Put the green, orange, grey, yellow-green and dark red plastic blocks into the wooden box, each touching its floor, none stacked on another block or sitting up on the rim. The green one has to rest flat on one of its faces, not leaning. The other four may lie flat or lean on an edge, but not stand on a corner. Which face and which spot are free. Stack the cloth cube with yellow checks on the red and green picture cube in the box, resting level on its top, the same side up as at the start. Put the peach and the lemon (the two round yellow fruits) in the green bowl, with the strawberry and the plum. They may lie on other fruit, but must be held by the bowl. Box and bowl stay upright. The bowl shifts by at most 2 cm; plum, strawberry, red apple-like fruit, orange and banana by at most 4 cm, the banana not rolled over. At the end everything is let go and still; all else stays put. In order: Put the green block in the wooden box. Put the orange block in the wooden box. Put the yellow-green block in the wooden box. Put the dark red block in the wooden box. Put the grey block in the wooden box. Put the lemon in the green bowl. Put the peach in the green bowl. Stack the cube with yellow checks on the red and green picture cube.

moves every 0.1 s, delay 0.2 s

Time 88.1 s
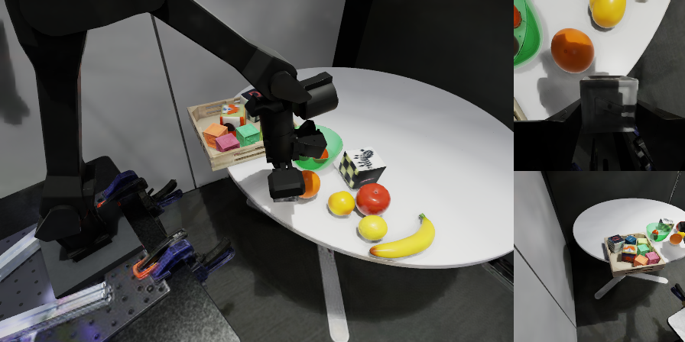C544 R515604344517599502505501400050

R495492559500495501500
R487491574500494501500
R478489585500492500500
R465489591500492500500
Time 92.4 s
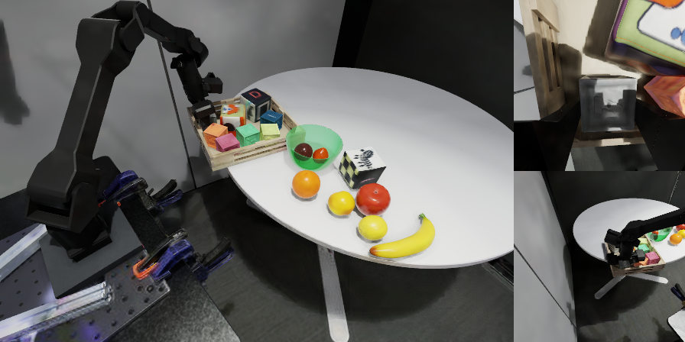C544 R458619430516598506536500407059

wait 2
R500494500
R500488500
R500485500
R500485500
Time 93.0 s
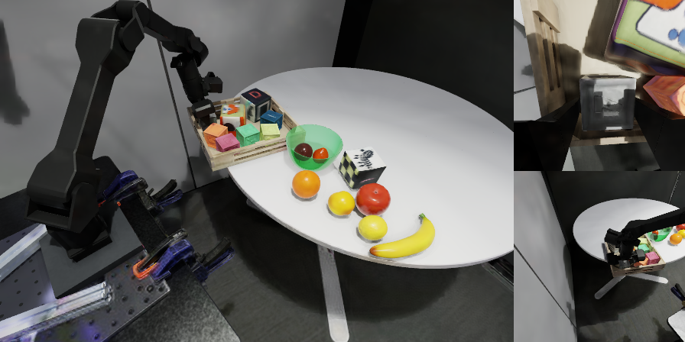C544 R458618430516598506536500407061

R500487499
R500487499
R500486500
R500485500
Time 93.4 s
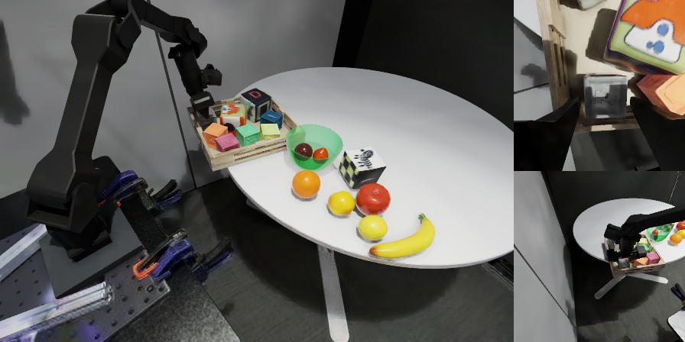C544 R458612430516598506536500407061

R500484500
R500487499
R500487500500500500515
R500486500500500500515
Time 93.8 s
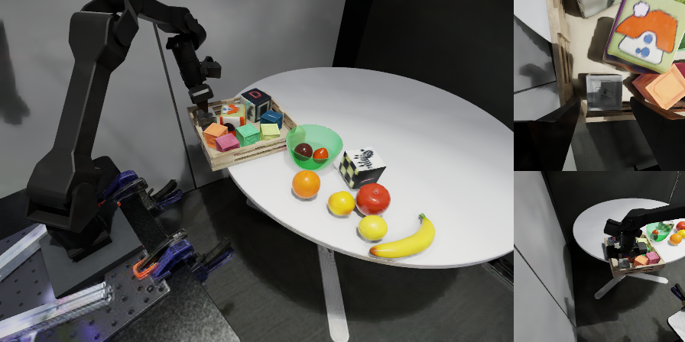C544 R458606430517598506536500407061

R500487500500500500506
R500493499
hold
hold
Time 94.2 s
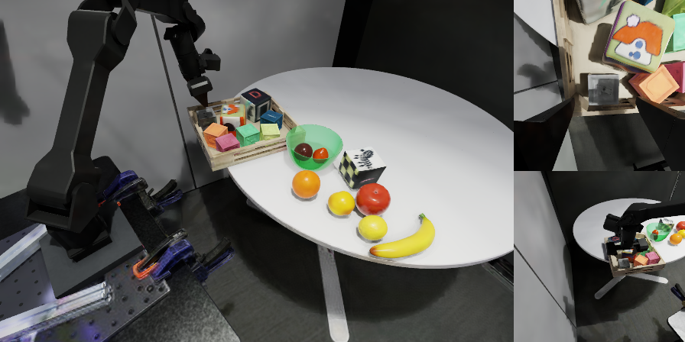C544 R458602430517598506536500407076

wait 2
R501500500
R505500499
R512501497499498500500
R519501495499496500500
R524501494500495501500
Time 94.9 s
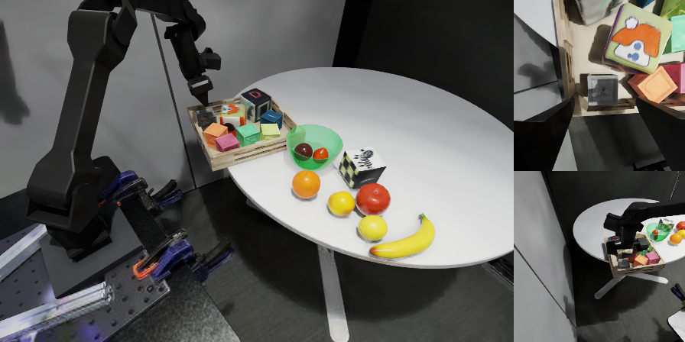C544 R459601430517598506536500407076

R529502491499494501500
R534501489500493501500
R539501486500492501500
R542501482500492501500
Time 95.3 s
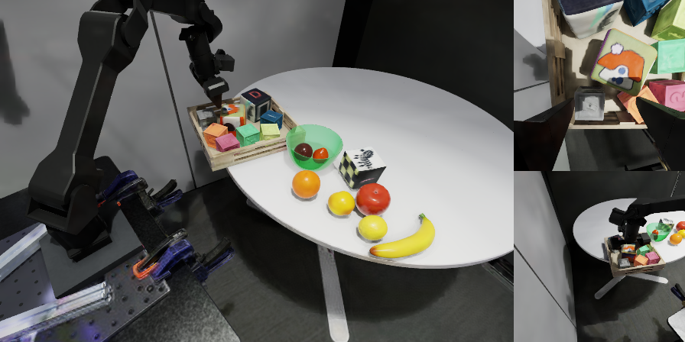C544 R470601427515599506543499410076

R545501480500491501500
R548501477501490501500
R549501473501489500500
R551501469501489500500
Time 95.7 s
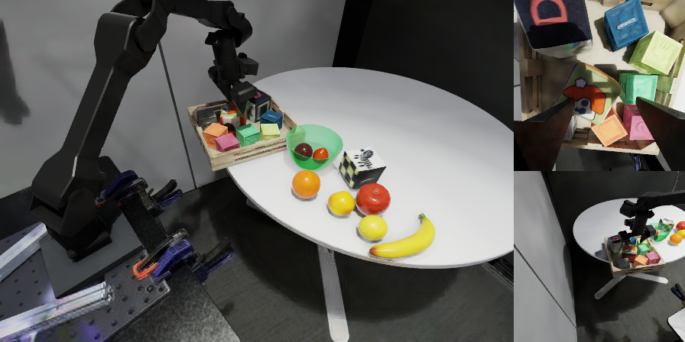C544 R487602420512599509553501415076

R551501466501488499500
R551500463502488499500
R550501458502488498500
R549500455502487497500
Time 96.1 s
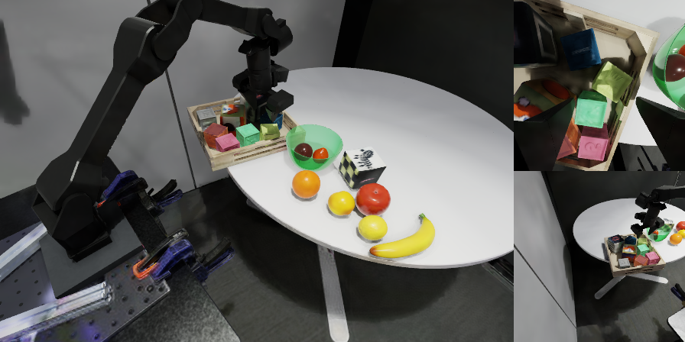C544 R505602409510599512564502423076

R547501452502487497500
R544499450503487496500
R542499447502488495500
R539500446502488494500
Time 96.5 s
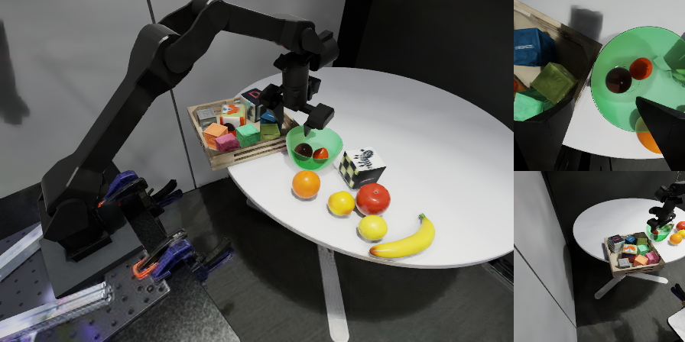C544 R525602391511598517577503436076

R535499445501488494500
R531500445501489494500
R528498446501490494500
R524499447500490494500
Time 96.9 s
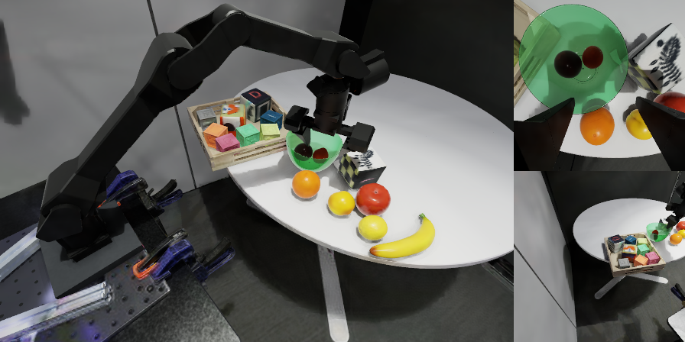C544 R543601367515596523587498451076

R521498448500491493500
R517500452500491493500
R514500455499492494500
R512498460499493494500
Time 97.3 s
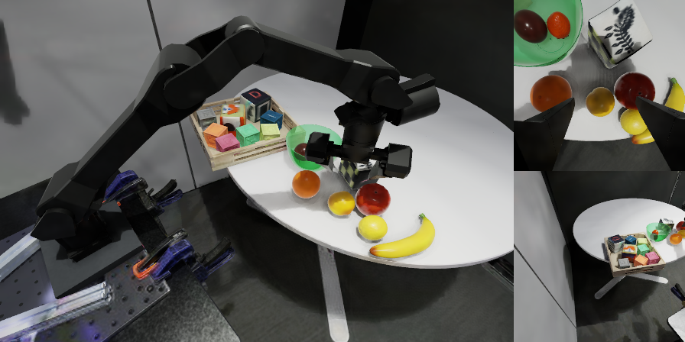C544 R552601346520594527593491464076

R509499465499494495500
R507500470499495496500
R505500476499495497500
R503500483499497497500
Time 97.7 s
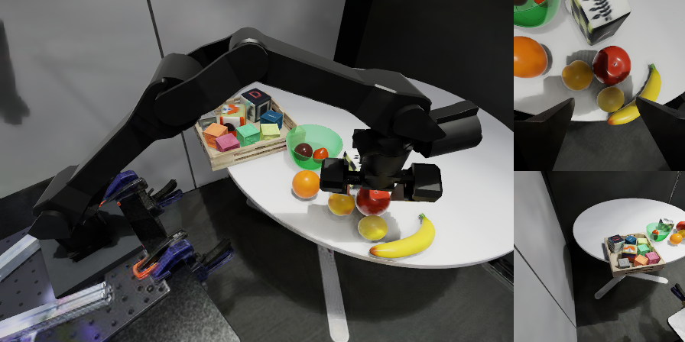C544 R557600330524593528595483472076

R501500490
R500501496
hold
hold
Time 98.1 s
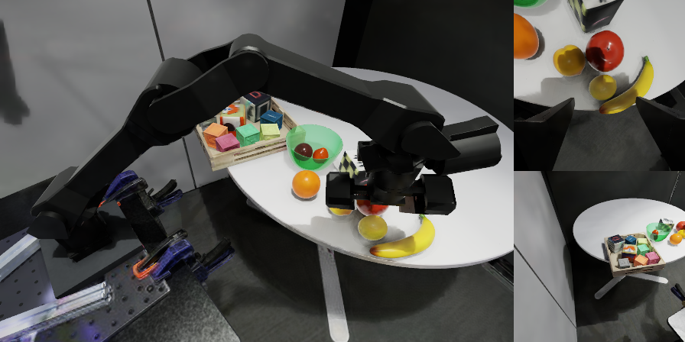C544 R558600324526592528595480476076

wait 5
R502506501
R504511501
R504514501
R504515502
R504515502
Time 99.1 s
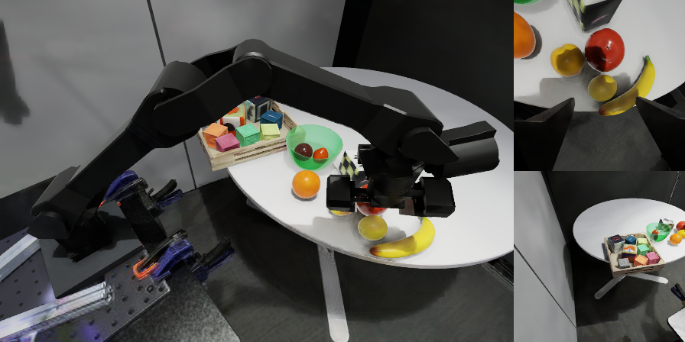C544 R559603324527592528595480476076

R504516503
R504515502
R503511501
R503511501
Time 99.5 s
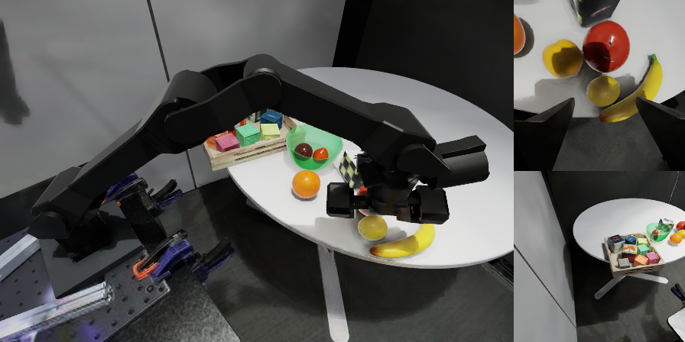C544 R560609325526592528595480476076

R504513501
R505514501
R504515501
R504514501
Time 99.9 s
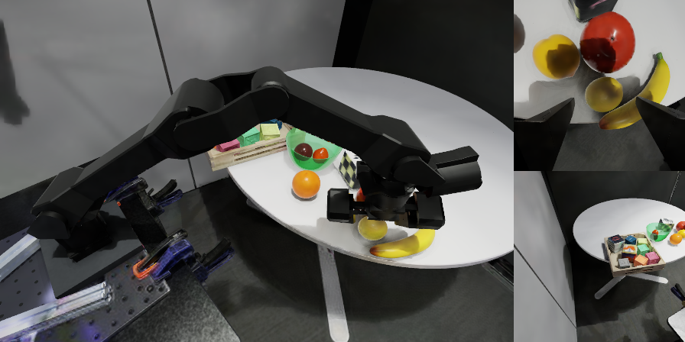C544 R561613325526592528595480476076

R504515502
R504515501
R504511501
R502506501500499500495
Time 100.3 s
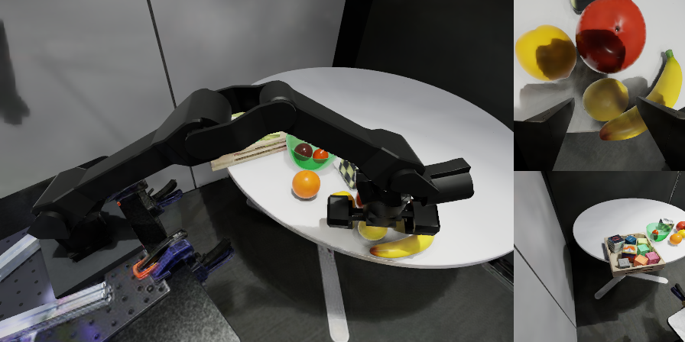C544 R563619326526592528595480476076

R501501500500499500495
R500500500500500500491
R500500501500500500491
R500500500500500500491
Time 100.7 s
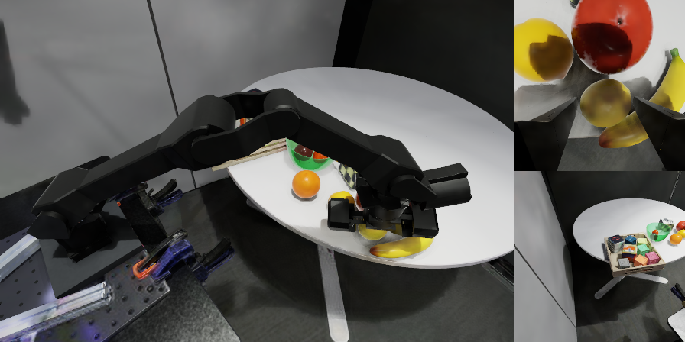C544 R564621326526592528595480476069

R500501500500500500491
R500500500500500500495
R500500500500500500491
R500500500500500500491
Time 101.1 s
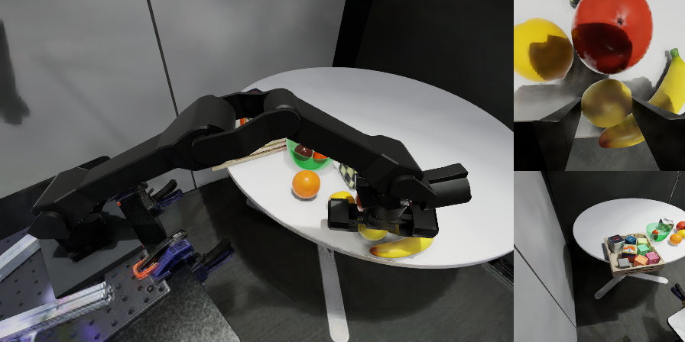C544 R564621326526592528595480476056

R500500500500500500495
R500500500500500500491
R500500500500500500495
R500500500500500500495
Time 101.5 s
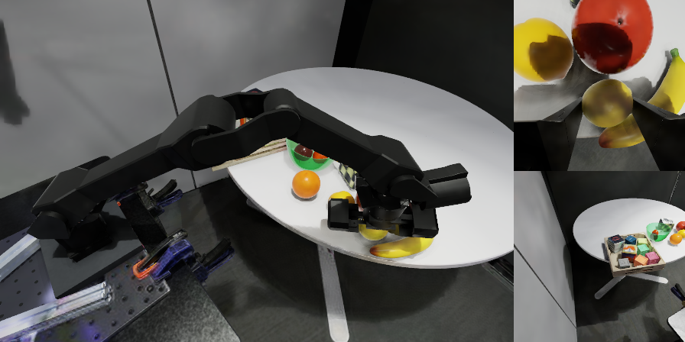C544 R564621326526592528595480476053

R498495498500500500495
R497489496500500500506
R495486495
R495486496
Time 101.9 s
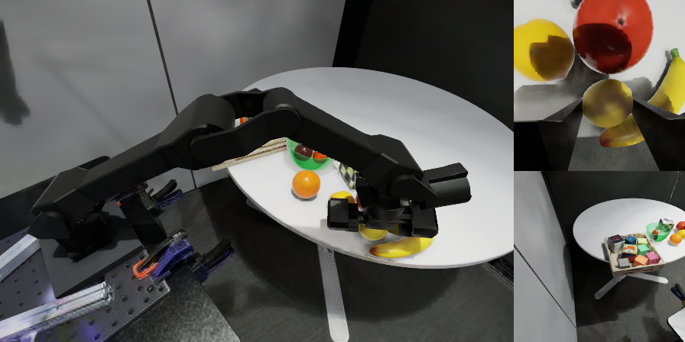C544 R563620326526592528595480476053

R495486496
R495488496
R496487496
R495487497
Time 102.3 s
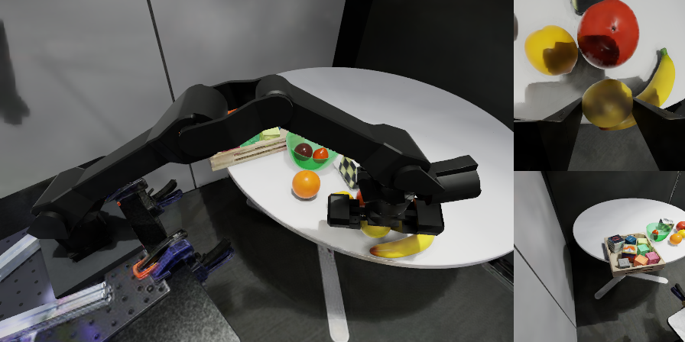C544 R562615324526592528595480476053

R495486496
R495487496
R495487495
R495489496
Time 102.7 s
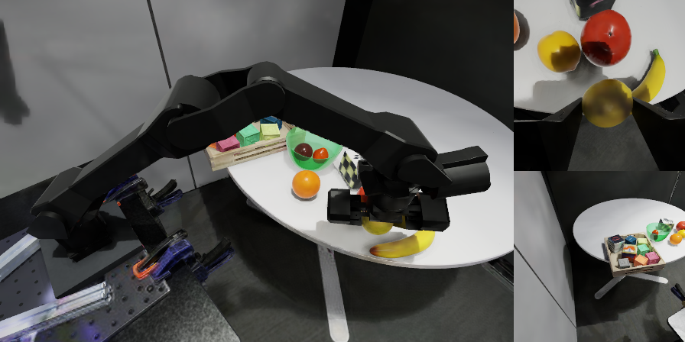C544 R560609323526592528595480476053

R498494498
R499498500
hold
hold
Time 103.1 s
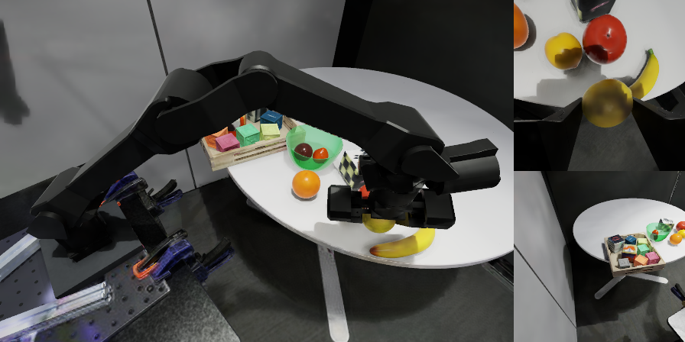C544 R559606321526592528595480476053

hold
R499500508
R497496526498501502500
R493492551496503505500
R487488572493504506500
R479485582492505505500
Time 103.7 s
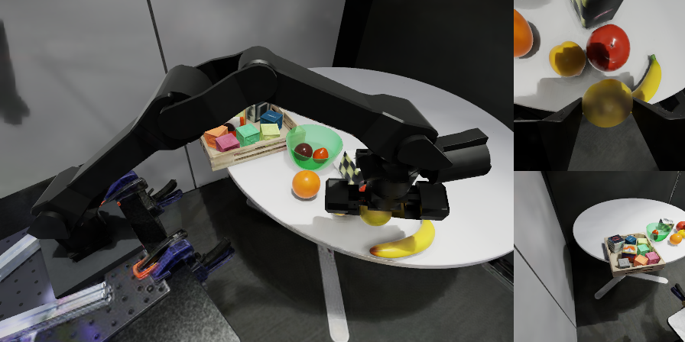C544 R558605328525593526595482476053

R471484584491505503500
R467483580491505500500
R466483569493505499500
R471485553495504498500
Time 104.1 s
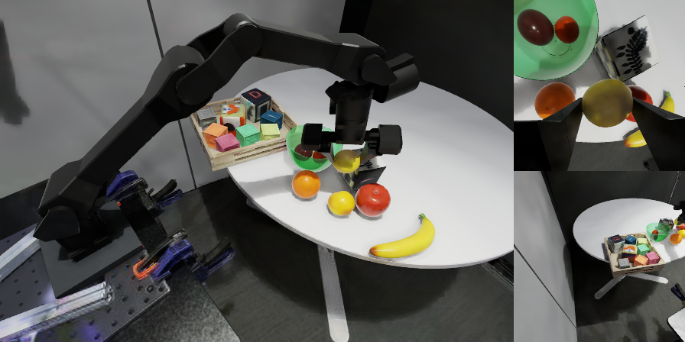C544 R549599360521597514595484472053

R481490531497503498500
R492497512
hold
hold
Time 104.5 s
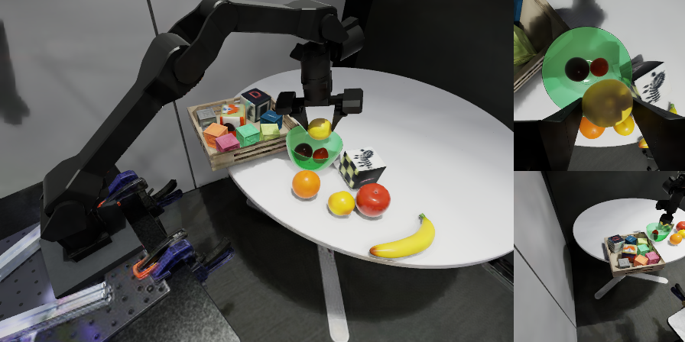C544 R539594379523597506593480470053

hold
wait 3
R500506499499500501500
R501512498
R502514498499500502500
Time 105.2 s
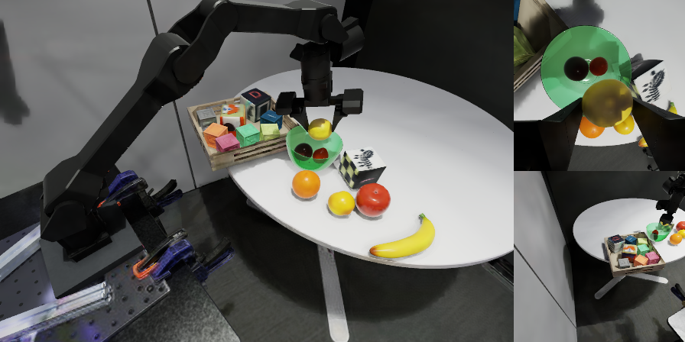C544 R539594379523597506593480469053

R501516498499500503500
R501511498
R501511499
R501513501
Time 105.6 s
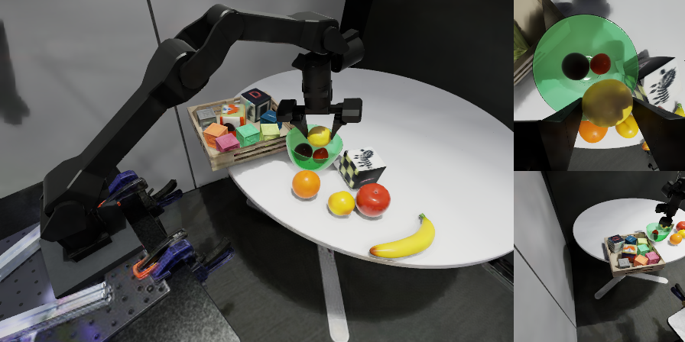C544 R539599378521598504593481469053

R500515501
R500516501
R500516501
R500510500
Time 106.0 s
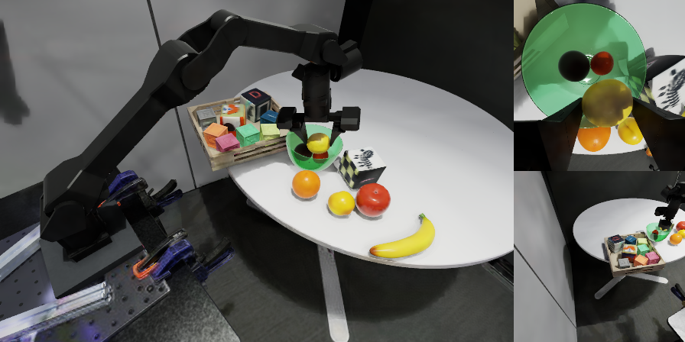C544 R540604377521598504593481469053

R500510500
R500513500
R500515500
R500515501
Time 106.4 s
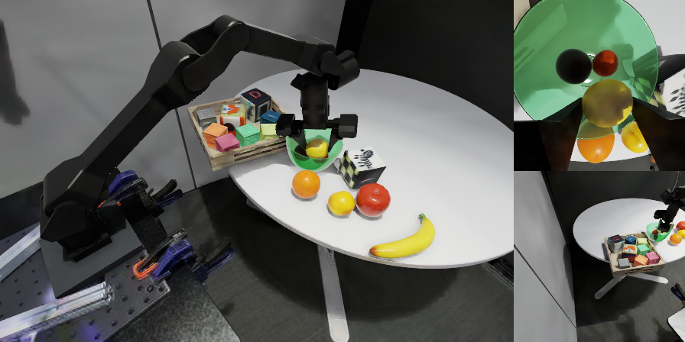C544 R540609377521598504593481469053

R500515501
R500510501
R500504500500500500514
R500501500500500500509
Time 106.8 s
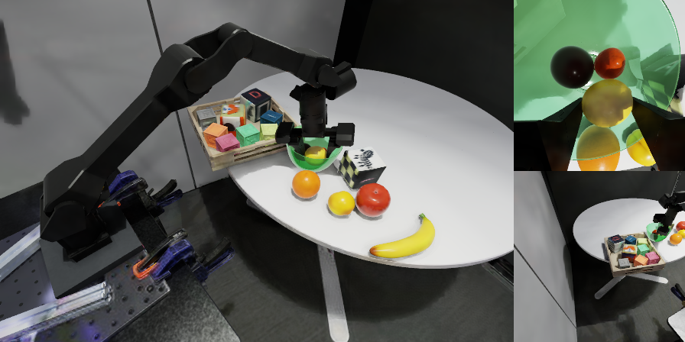C544 R540615377521598504593481469053

hold
R500499501500500501495
hold
hold
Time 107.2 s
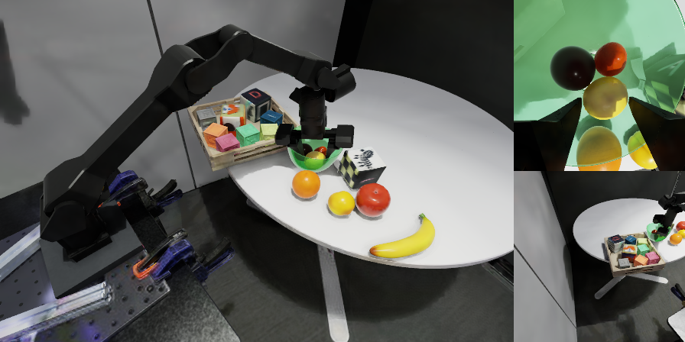C544 R540616377521598504593482469060

hold
hold
R498495499
R498488499
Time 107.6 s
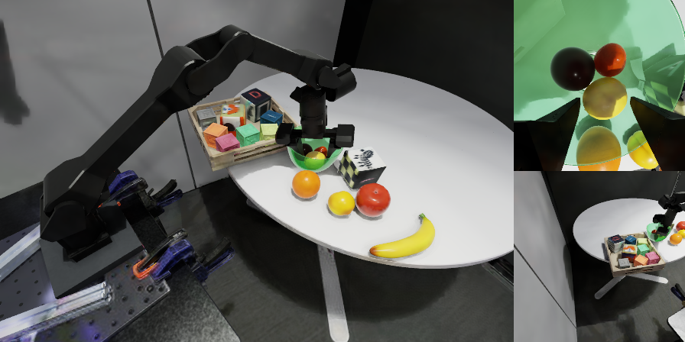C544 R540616378520598504593482469062

R499485500
R499484501
R499484499
R498484500
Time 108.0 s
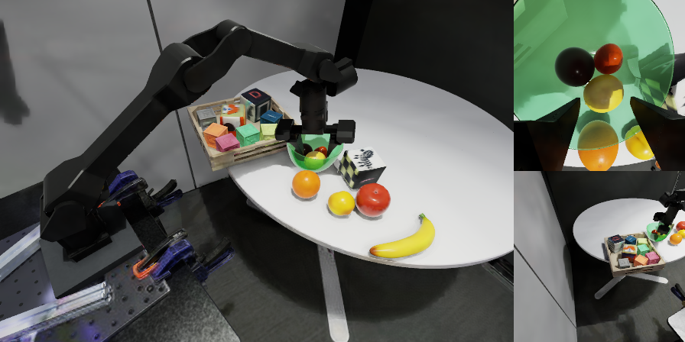C544 R539612377520598504593482469062

R499486500
R499487500500500500518
R498486499500500500518
R498486500500500500508
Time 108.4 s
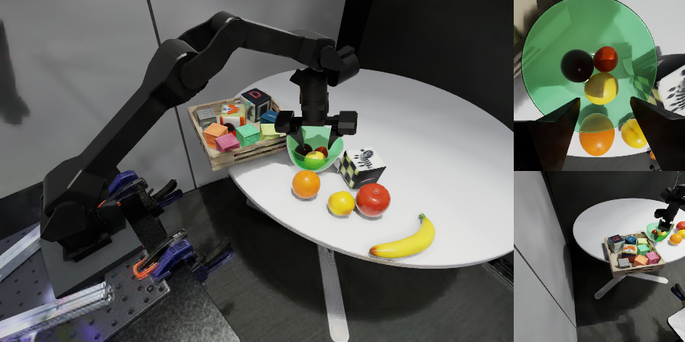C544 R539606377520598504594482469062

R499492500
R500497500
hold
hold
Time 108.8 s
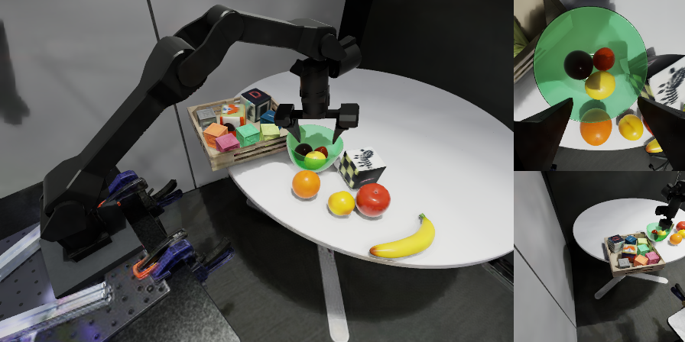C544 R538602377520598504594482470080

hold
R502500497501502500500
R505500490502509500500
R509500479503517501500
R512499471505524502500
R514498464507530503500
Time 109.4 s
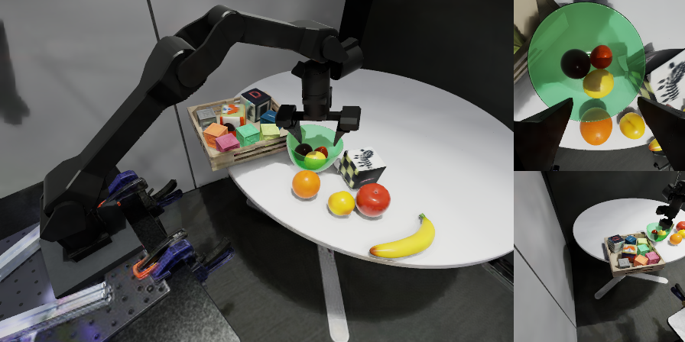C544 R539602375520598504591483462080

R513498460507533503500
R513498457507535503500
R511499458507534503500
R509498461507532503500
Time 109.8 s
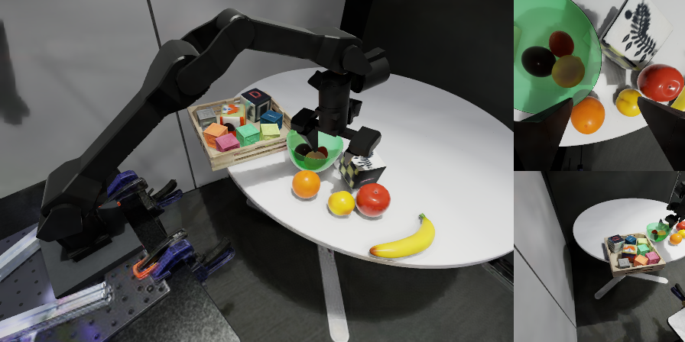C544 R545601360518598503567490427080

R507498466506528502500
R505498474504521502500
R502499485503513501500
R500500494501505500500
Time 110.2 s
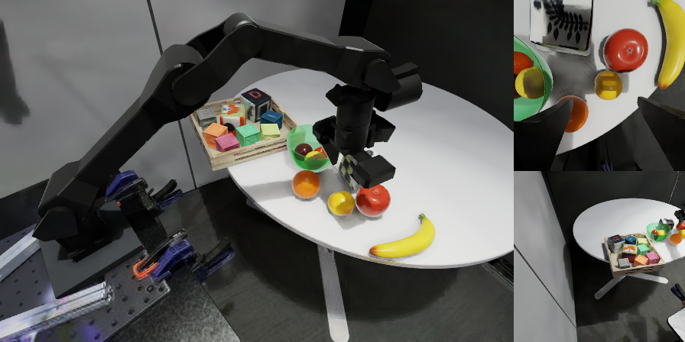C544 R548601346517599504534498406080

hold
hold
hold
hold
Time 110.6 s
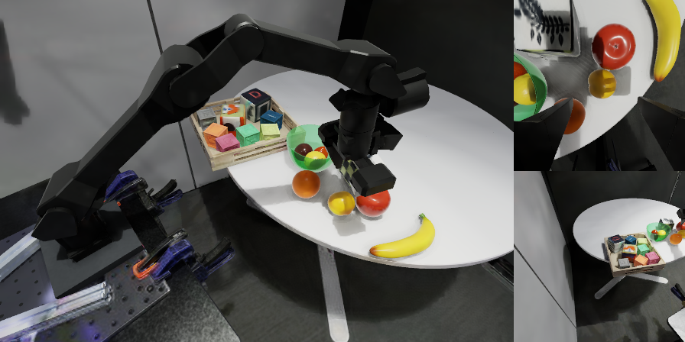C544 R548601343516599504523500403080

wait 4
R501506501
R502511500
R501516501
R501517501
R501516501
R501515500
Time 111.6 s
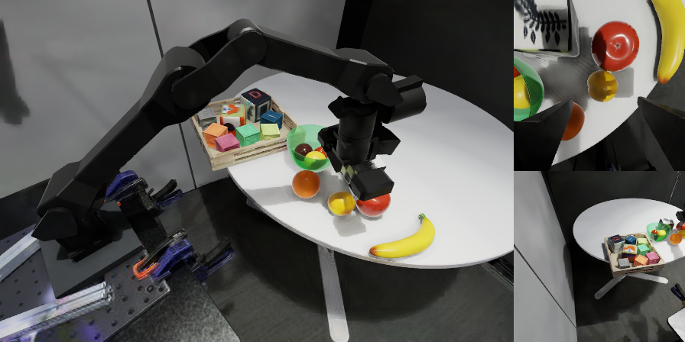C544 R549604343517599504524500403080

R501516500
R501512500
R501512499
R501514500
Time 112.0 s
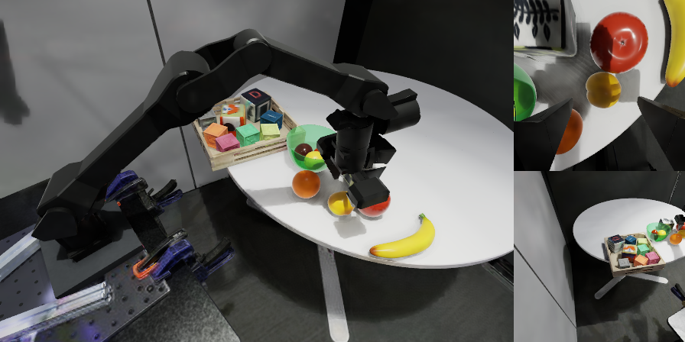C544 R549610343517599504524500403080

R501516500
R501517500
R501516500
R501516500
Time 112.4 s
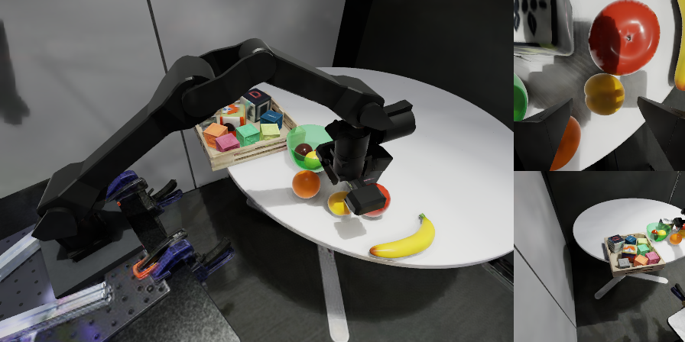C544 R550616343517599504524500403080

R501516501
R501513501
R500506500500499500495
R499502500500499500495
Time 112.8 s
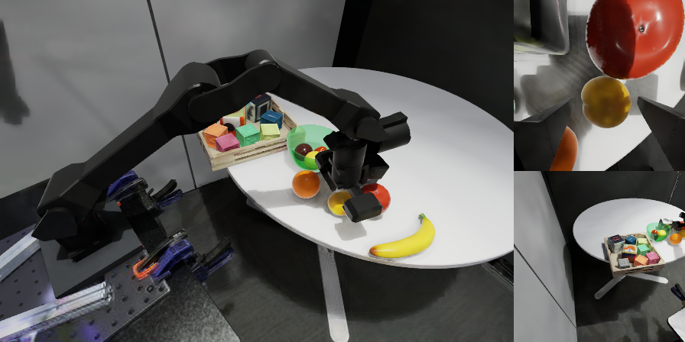C544 R550622343517599504524500403080

R499501500500500501491
R500500500500501501491
R501500500500500500491
R500501500500500500491
